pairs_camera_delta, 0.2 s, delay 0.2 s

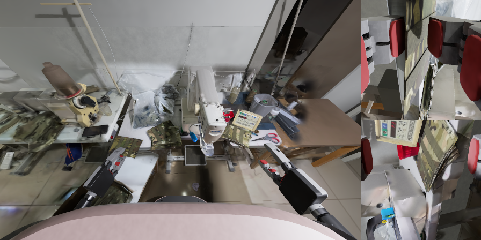R 463 185 670, -9 -50 86, 3 86 50, 106. L -376 203 808, 26 -64 73, 4 -74 -67, 27. Base. Camera 750, 0 -64 -77

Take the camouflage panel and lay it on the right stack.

R: position x=+0 y=+0 z=+0 rotation rx=+0.0 ry=+0.0 rz=+0.1 | L: position x=+0 y=+0 z=-1 rotation rx=+0.1 ry=+0.0 rz=+0.0 grip=-13 | base forward=+0 left=+0 turn_left=+0.0
